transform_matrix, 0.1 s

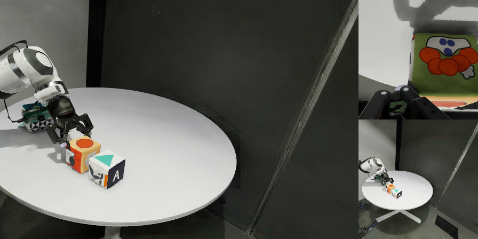R 551 78 59, 1 -71 -70, 100 0 1, 70. Camera 97 -468 534, 82 40 -42, 51 -83 20
matrix: 0.008 1.000 0.010 0.551 0.705 0.001 -0.709 0.078 -0.709 0.013 -0.705 0.059; gripper: 0.070

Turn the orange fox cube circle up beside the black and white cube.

matrix: -0.008 1.000 0.009 0.551 0.707 0.012 -0.707 0.081 -0.707 0.001 -0.707 0.057; gripper: 0.030
